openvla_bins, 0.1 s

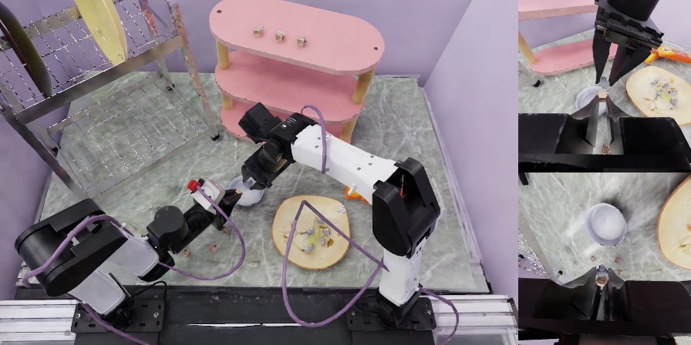R -19 21 939, -20 27 94, 69 72 -7, 20. L -58 53 922, 69 -61 39, 72 60 -35, 13. Camera 947, 1 -51 -86

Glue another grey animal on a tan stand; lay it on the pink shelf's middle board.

126 130 127 128 128 128 28 128 128 128 128 128 128 21
